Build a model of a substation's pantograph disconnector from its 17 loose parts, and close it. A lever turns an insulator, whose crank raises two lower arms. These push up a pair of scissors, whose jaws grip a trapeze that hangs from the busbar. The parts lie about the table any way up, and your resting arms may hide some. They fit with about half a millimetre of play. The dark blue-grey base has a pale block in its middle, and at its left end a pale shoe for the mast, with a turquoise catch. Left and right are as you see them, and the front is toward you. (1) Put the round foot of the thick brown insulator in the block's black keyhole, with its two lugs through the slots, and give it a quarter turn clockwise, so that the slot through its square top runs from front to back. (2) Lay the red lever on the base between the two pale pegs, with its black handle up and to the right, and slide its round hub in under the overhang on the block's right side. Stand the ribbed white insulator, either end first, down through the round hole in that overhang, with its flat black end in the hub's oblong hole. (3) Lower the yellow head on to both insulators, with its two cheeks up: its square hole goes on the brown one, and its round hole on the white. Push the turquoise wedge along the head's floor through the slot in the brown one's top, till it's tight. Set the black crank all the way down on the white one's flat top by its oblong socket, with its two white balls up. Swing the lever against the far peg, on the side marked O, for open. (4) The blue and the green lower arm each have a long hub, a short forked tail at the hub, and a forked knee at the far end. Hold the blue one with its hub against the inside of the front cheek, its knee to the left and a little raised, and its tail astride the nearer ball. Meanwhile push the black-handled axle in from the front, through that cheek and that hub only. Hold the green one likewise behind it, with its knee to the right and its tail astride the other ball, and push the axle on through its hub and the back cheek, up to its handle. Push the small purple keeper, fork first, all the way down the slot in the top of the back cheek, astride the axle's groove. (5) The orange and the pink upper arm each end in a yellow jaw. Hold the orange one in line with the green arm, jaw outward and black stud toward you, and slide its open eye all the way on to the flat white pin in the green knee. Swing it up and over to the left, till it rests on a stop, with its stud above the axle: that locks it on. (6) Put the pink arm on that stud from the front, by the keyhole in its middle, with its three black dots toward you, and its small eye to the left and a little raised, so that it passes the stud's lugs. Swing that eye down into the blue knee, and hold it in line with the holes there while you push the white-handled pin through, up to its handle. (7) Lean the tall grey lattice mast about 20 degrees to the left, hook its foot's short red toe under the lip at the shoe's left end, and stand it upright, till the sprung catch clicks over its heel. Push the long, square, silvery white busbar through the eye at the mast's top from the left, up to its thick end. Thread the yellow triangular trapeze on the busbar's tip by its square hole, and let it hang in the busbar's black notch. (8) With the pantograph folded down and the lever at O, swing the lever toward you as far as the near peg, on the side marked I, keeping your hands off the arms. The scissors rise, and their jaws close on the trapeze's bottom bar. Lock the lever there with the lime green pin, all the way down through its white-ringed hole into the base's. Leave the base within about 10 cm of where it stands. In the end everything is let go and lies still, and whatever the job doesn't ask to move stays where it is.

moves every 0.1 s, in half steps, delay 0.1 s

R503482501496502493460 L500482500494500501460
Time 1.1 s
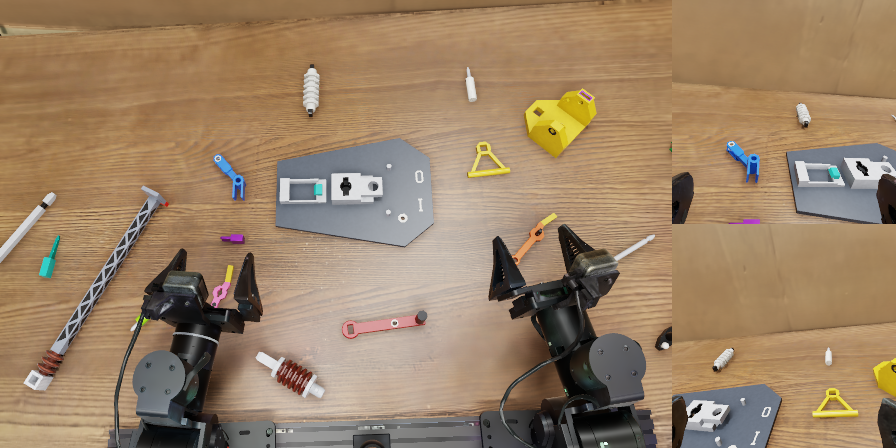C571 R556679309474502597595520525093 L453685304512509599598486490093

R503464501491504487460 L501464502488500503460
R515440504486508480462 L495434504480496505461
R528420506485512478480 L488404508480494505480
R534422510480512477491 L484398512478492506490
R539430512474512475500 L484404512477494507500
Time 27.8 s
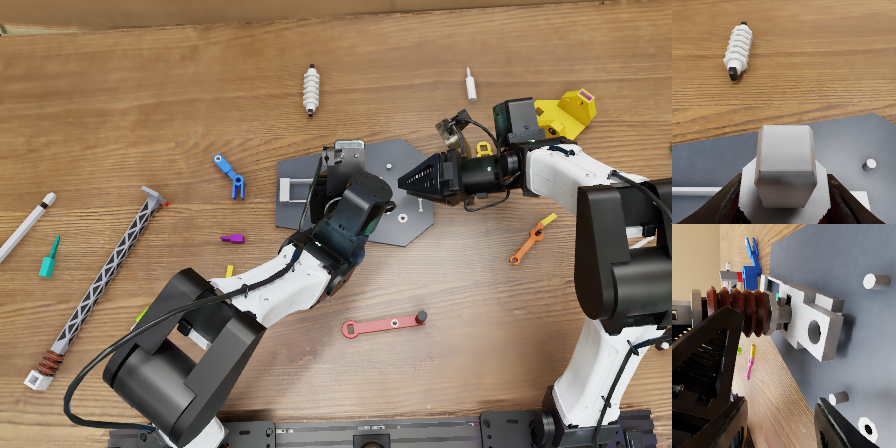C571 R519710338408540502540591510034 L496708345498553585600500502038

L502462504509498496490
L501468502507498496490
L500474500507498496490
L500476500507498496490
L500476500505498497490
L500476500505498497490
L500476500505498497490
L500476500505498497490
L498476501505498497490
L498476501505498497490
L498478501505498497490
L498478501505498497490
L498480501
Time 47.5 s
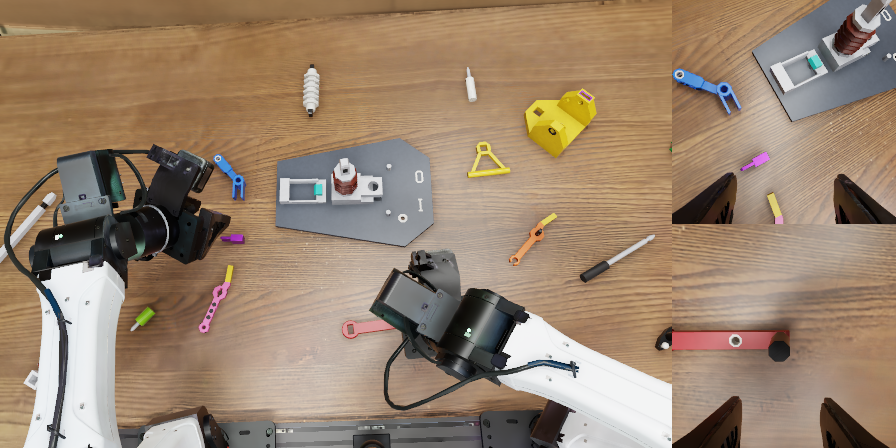C571 R526706284497597523599500512040 L449686318539579547588483455050

R505504496 L449454465498454514500
L449446469502452517500
L449440474502452517500
L452438475503452519500
L458442478504454518500
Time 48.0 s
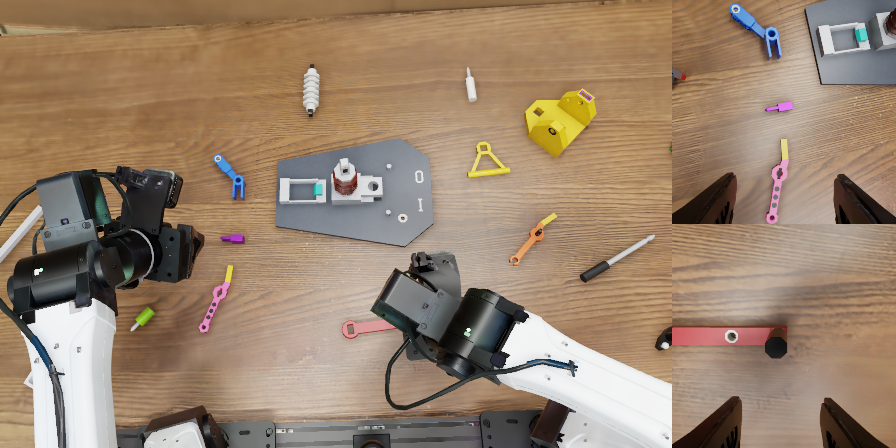C571 R527706283497598522599500513040 L441682308519587545598487484050

L470450488507466514500
L473452491507470514500
L479454493506474513500
L481454494508474512500
L483458497512480510500
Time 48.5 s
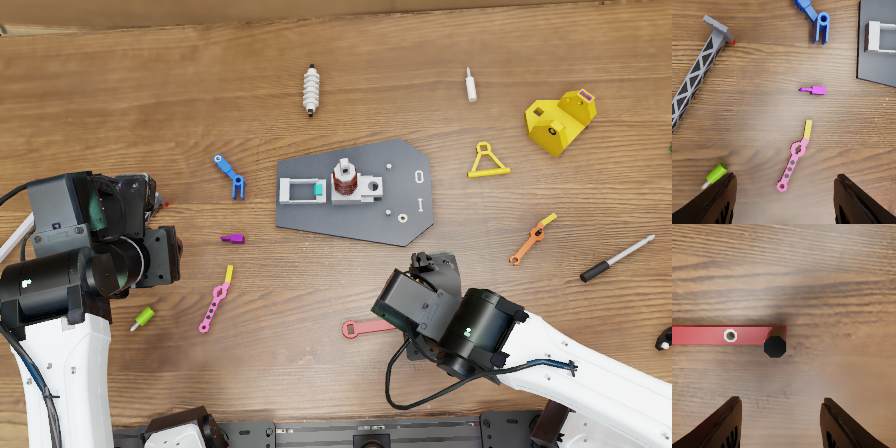C571 R527706283498598522599499513040 L435678303503591541600494507050

R496494502503500501500 L489462501511484508500
R493488504 L494462501511488508500
R491484504504500505500 L497460504511490508500
R486478507506500508500 L497464504511490508500
R482476509508500507500 L498468505510492506500
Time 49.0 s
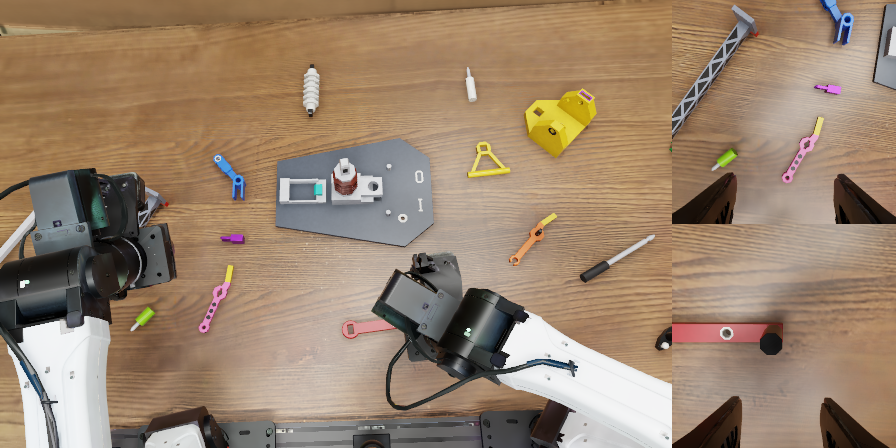C571 R528706283499598521599499513040 L434676302495592539598498518050

R483476511508500507500 L498472505512494505500
R485476510508500507500 L499474507512498505500
R485476510508500507500 L500474509511500504500
R485476510508500507500 L502474508513502503500
R485476510508500507500 L502474508513502503500
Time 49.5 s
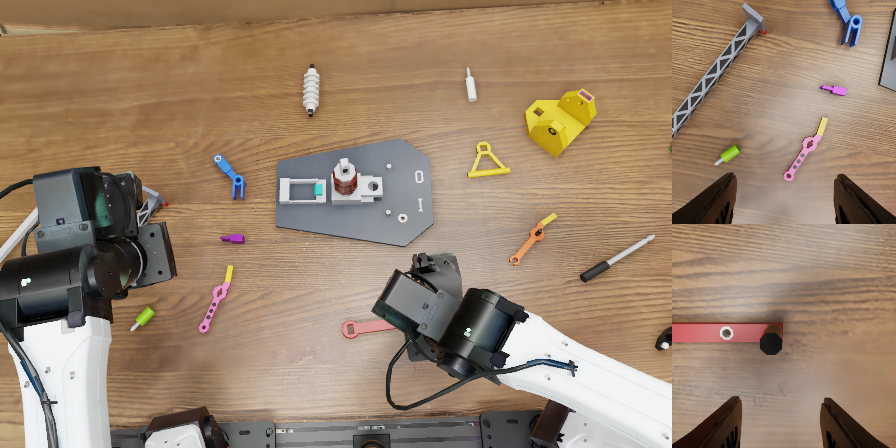C571 R527706283499598521599499513040 L433675302493592538598499521050

R487480509506500508500 L501476506511502504500
R492488506504500505500 L501480506511502504500
R495494503 L500486504508502503500
R496498502 L501494502
hold
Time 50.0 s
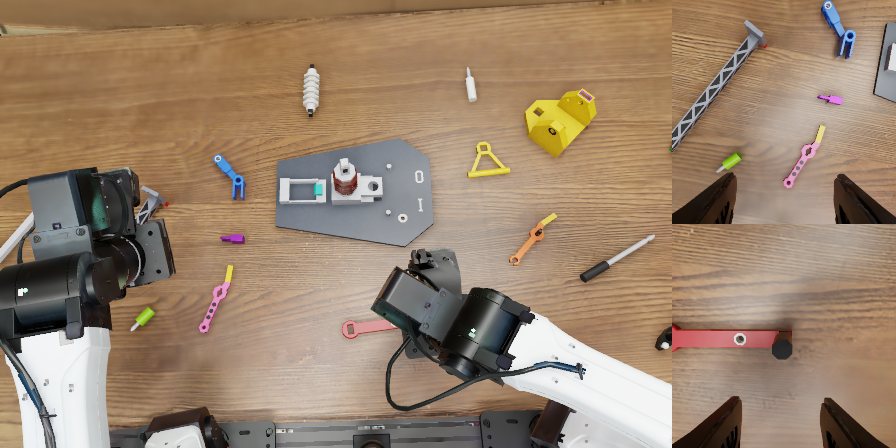C571 R526704284496597524599501513040 L433672302492590543598499520050

hold
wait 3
R504522507500502496500
R507542514500502491500
R512562514499502489500
R521574507496502487500
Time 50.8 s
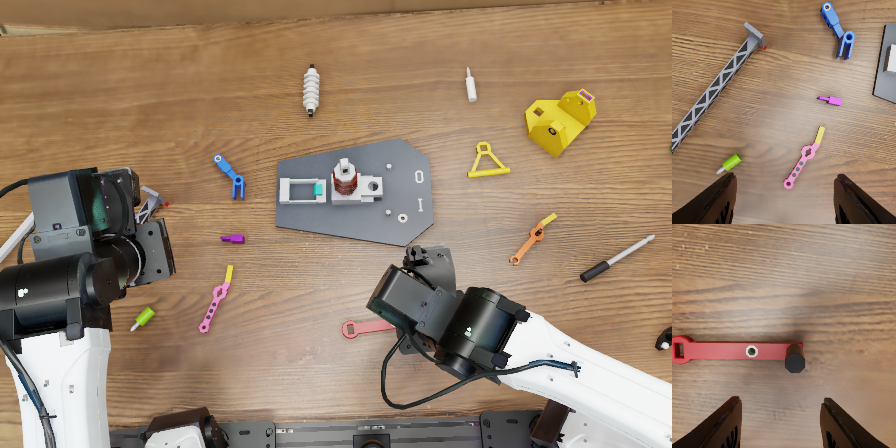C571 R523706287493596527599503513040 L433672303492590543598499520050

R527568505494502487500
R528550502494502487500
R525546501495500489500
R522546500495498489500
R524546499493498490500
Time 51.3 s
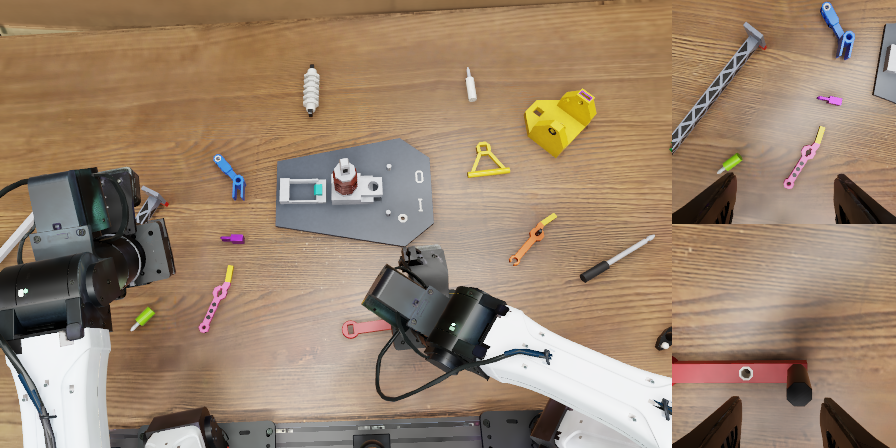C571 R523712288494596528599503511040 L433672303492590543598499520050

R527542496492498488500
R525540497493498490500
R521540497494498492500
R521542497494500492500
R522540496494500492500
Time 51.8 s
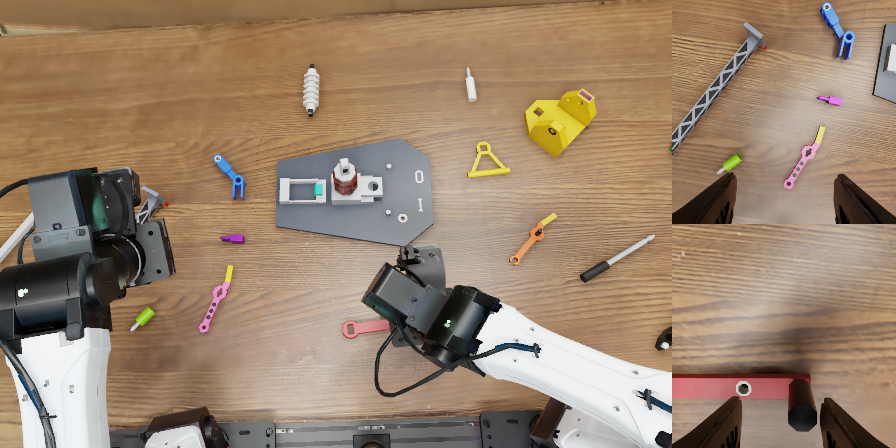C571 R522715290494596528599503511040 L433672303492590543598499520050

R526536494493500490500
R528534489490498489500
R526532489490498489500
R524528490491498491500
R523528489491498491500
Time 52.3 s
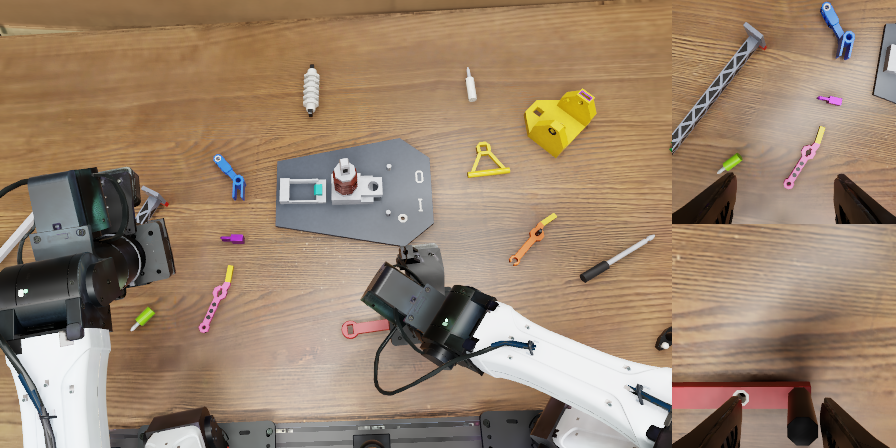C571 R523717290494596528599503511040 L433672303492590543598499520050

R517520489493498495500
R507512492495498498500
R503506496
R501504497
hold
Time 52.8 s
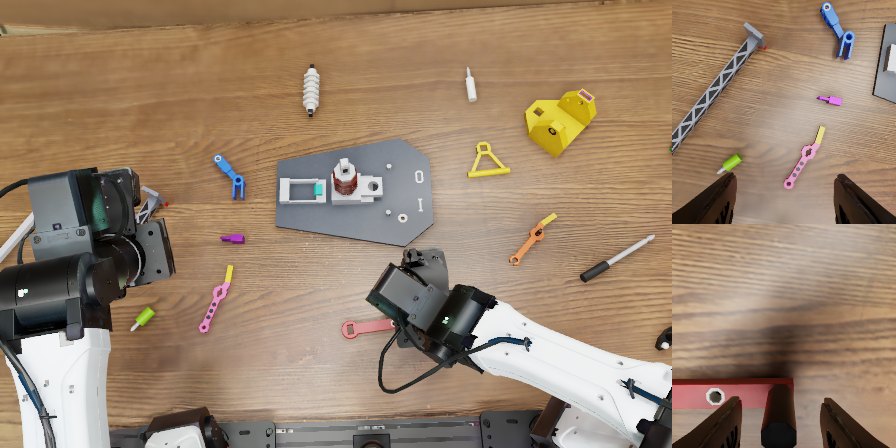C571 R525720289497597525599500512040 L433672303492590543598499520050

hold
hold
hold
R500500500500500500460
R500500500502500499460
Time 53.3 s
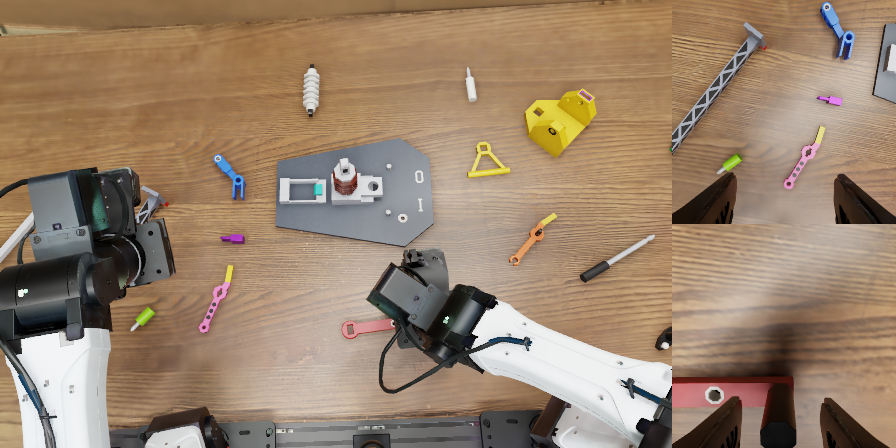C571 R525720289497597525599500512027 L433672303492590543598499520050

R500500500500500500485
R500500500502500499486
R500500500502500499486
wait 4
R487462509504496505490
R472424516508492512490
R476394532508486512490
R475376550512480514490
R494400565507480510490
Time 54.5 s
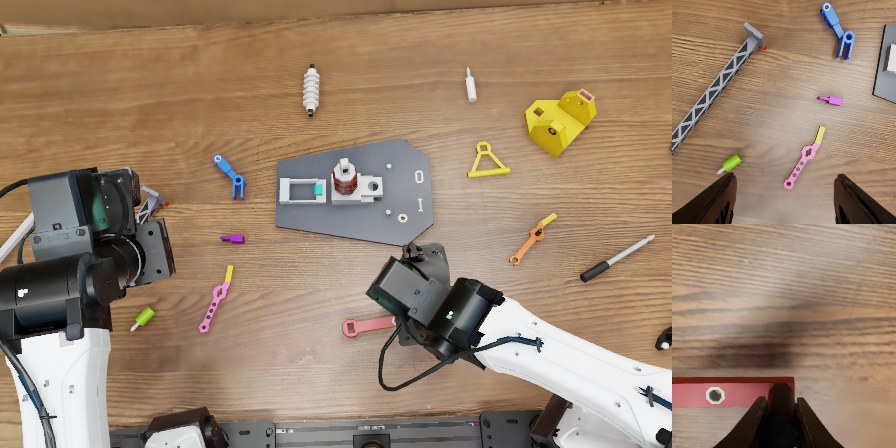C571 R525712290497597525599499515015 L433672303492590543598499520050

R511428573503482505490
R516448570499484503490
R513460572498482501490
R510466575499482503490
R511466581500484504490
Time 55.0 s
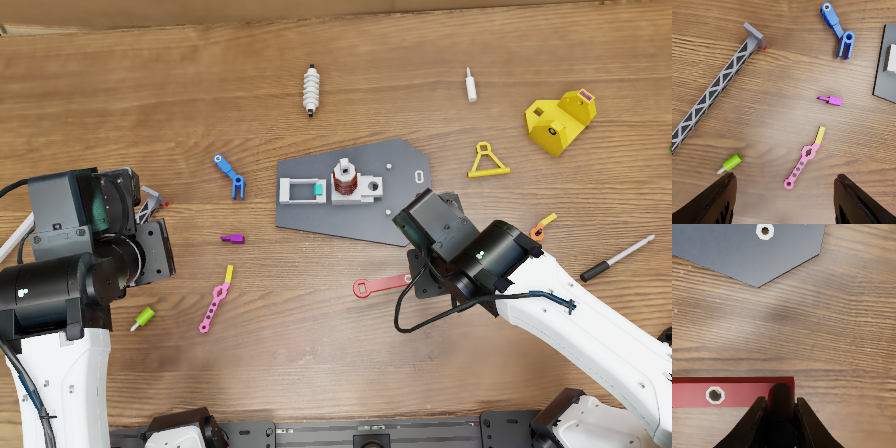C571 R530702307496597525598499520015 L433672303492590543598499520050

R503470556501486506490
R502474559503486505490
R505474569503488505490
R511474586504490507490
R503476565504490507490
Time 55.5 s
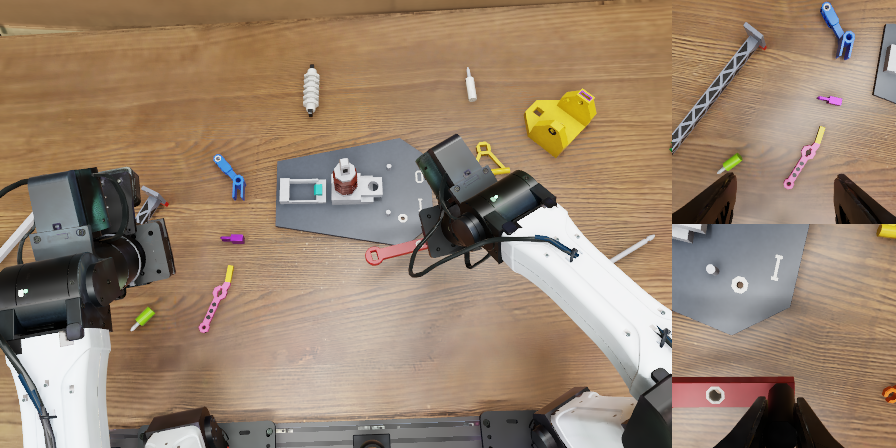C571 R535701320496597525597498522015 L433672303492590543598499520050

R503478565504488507490
R503480574504488507490
R511482590505490506490
R503482565505490506490
R501484566506488508490
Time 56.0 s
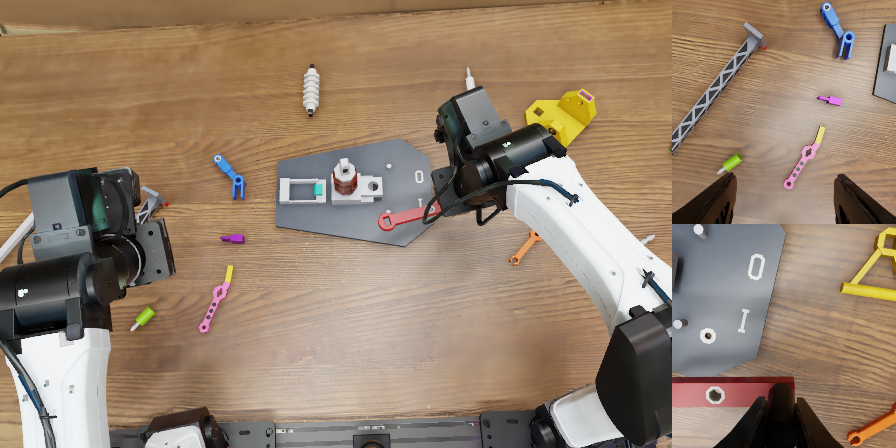C571 R539701333496597525597498525015 L433672303492590543598499520050

R503486574504488509490
R509492591504490507490
R511506590504488507490
R507512581504488507490
R504512572504488507490
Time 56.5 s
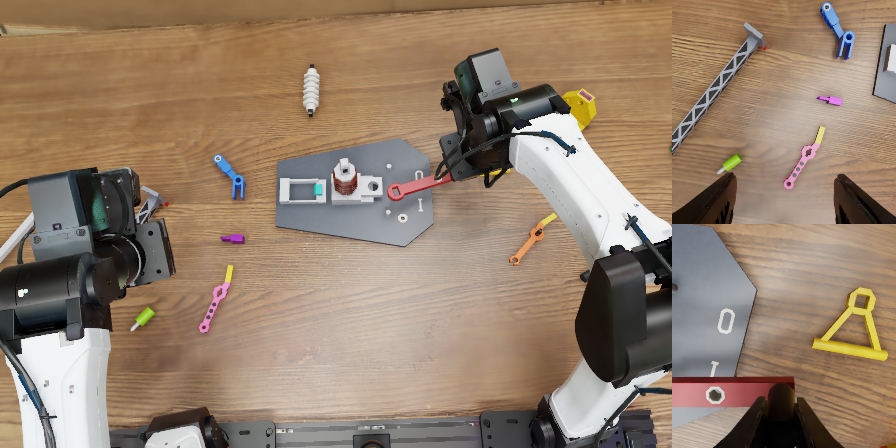C571 R542704346495597524596498528015 L433672303492590543598499520050

R499504556505490506490
R491504536505490506490
R487508520504492507490
R486510513502494508490
R489516505499496507490
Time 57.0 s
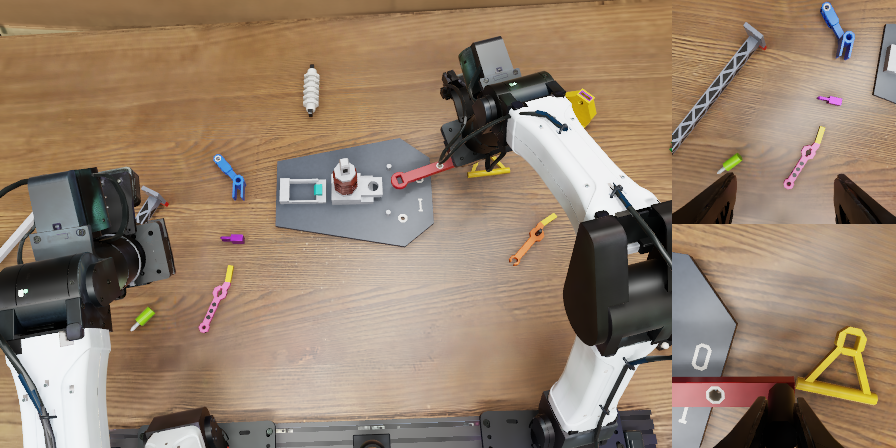C571 R543709354494597525595498532015 L433672303492590543598499520050

R490520498496496506490
R491522495495496504490
R491522495495496504490
R489520496495496504490
R488520495495496504490
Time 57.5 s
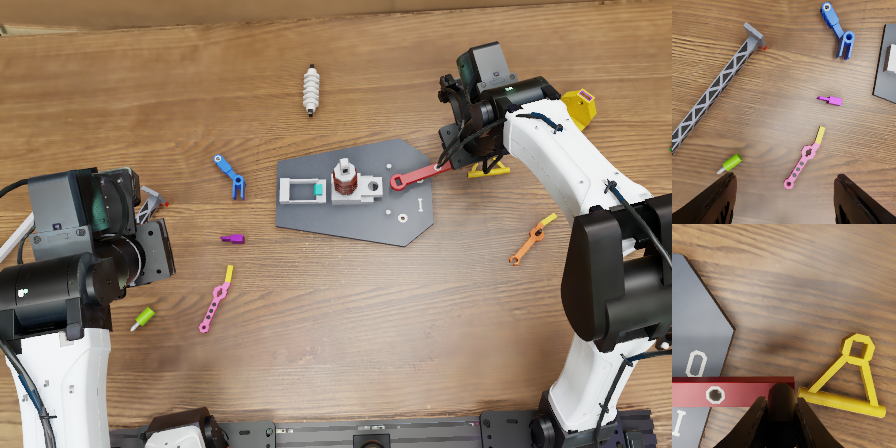C571 R543712354493597525594498533015 L433672303492590543598499520050

R489514496496496506490
R489508496496496506490
R487504497498496505490
R488502499498496505490
R488502499498496505490
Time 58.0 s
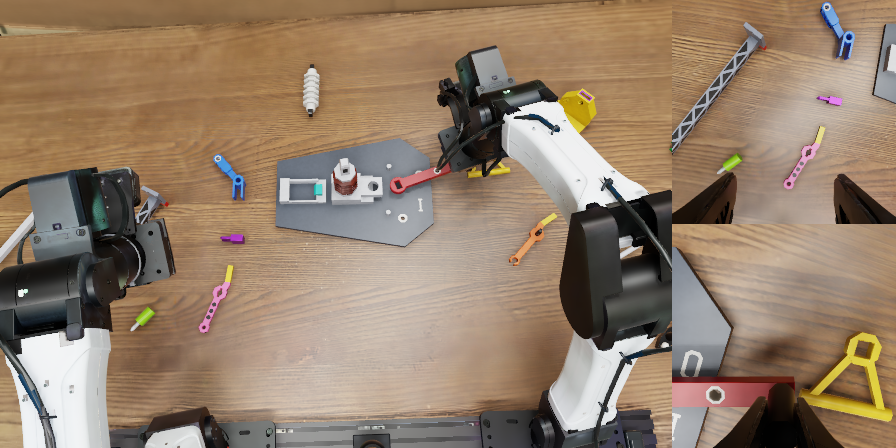C571 R543714354493597524594498533015 L433672303492590543598499520050

R490502498498496505490
R490502498498498505490
R493500499
R496500500
hold
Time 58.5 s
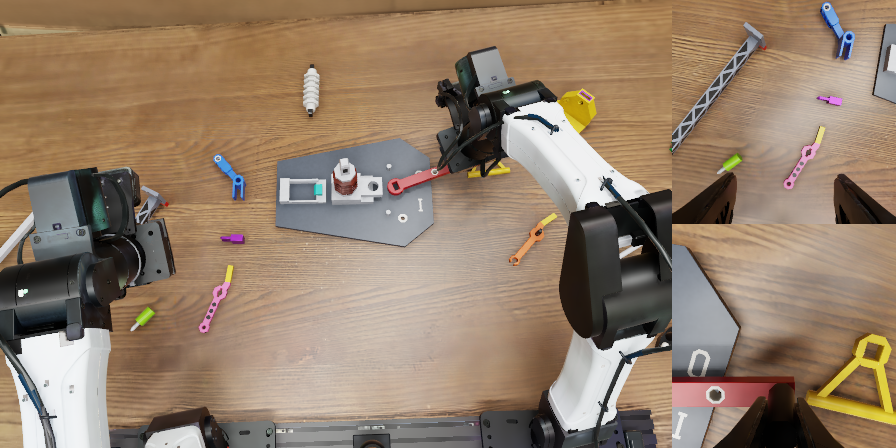C571 R542714353491597524594500534015 L433672303492590543598499520050

hold
hold
hold
R500508504500502496490
R499516507499504494490
R502514508501504493490
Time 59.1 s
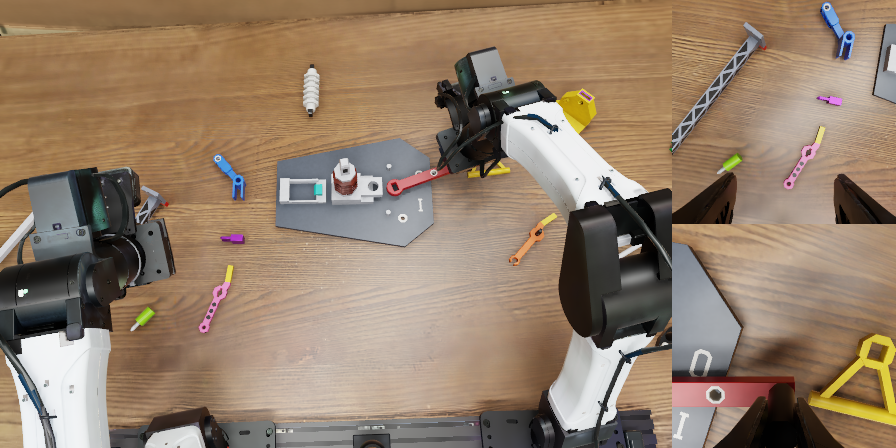C571 R542715353491597522594501534015 L433672303492590543598499520050

R495508509504502494490
R490500507506502495490
R491500504505502493490
R493500504504504494490
R494498505503506496490
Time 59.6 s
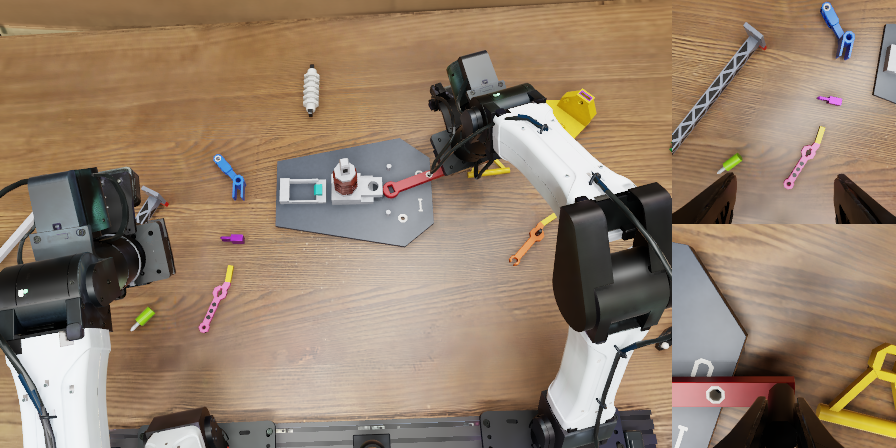C571 R540717353491597523593500536015 L433672303492590543598499520050

R493500504
R490500503501502497490
R491498504
R494498505
R496496506
